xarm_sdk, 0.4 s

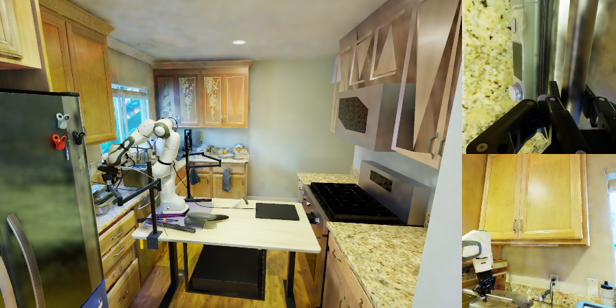R 448 55 179, 27 4 -96, 95 13 27, 21. Camera -694 1546 772, 12 -97 -20, -99 -12 0
arm.set_servo_cartesian([447.5, 55.3, 179.3, 164.2, -0.1, 97.6])
arm.set_gripper_position(210)

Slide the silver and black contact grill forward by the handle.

arm.set_servo_cartesian([379.4, 49.5, 176.4, 169.3, -0.2, 98.3])
arm.set_gripper_position(0)
